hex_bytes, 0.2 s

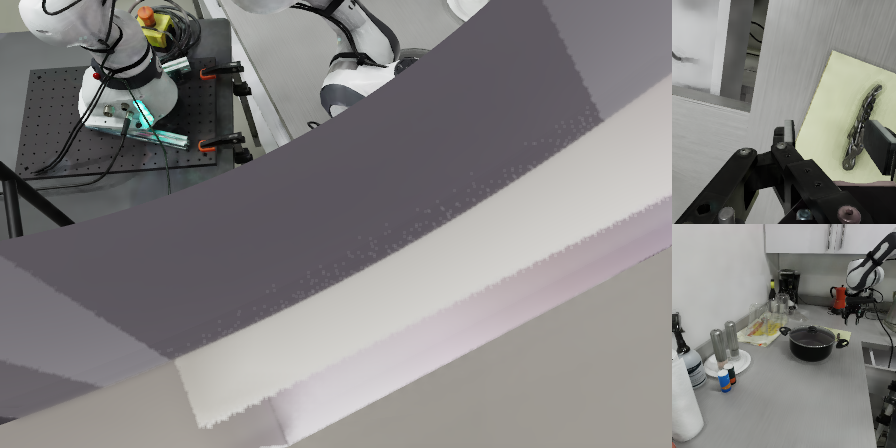R 83 970 487, -11 99 -3, 79 11 61, 54. Camera 1100, 0 92 38, 100 0 0

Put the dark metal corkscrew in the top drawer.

7998B08607A27F48CA626
